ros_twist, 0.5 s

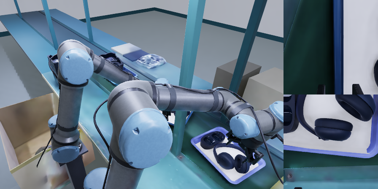R 529 -449 214, 7 27 -96, -11 -95 -28, 88. L 555 -16 113, 34 14 -93, 86 35 37, 34. Camera -140 -644 905, 51 65 -56, 79 -62 0

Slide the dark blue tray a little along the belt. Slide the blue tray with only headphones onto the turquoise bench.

right_twist: {linear: {x: 0.045, y: -0.124, z: -0.161}, angular: {x: 0.17, y: 0.03, z: -0.06}}
right_gripper: {position: 0.088}
left_twist: {linear: {x: 0.000, y: 0.000, z: 0.000}, angular: {x: 0.00, y: 0.00, z: 0.00}}
left_gripper: {position: 0.035}
